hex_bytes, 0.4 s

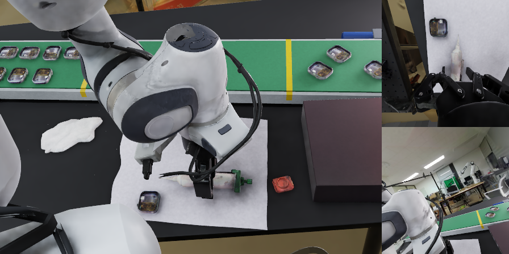R -42 727 481, -1 100 -1, 14 1 99, 68. Camera 748, -8 76 64, 99 11 0

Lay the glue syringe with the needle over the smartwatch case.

8097FE80080380E802AE9
